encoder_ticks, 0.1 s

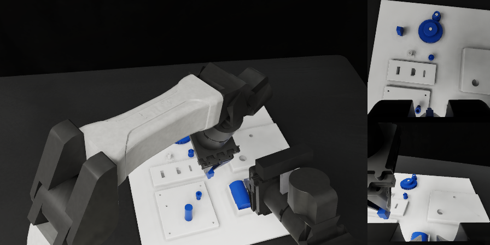R joints 14 43 5 21 0 -1, 269 -186 69, 93 23 -30, 24 -97 2, 24. L joints -53 127 119 -72 -23 -65, 295 -98 96, 40 10 -91, 24 -97 0, 10. Camera -126 4 706, 67 -8 -74, -13 -99 0
2203,2539,2102,2289,2049,2032,24,1441,3496,3405,1229,1790,1304,10

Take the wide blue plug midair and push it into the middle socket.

1877,2778,2394,2037,1548,1698,24,1510,3531,3442,1209,1858,1404,0
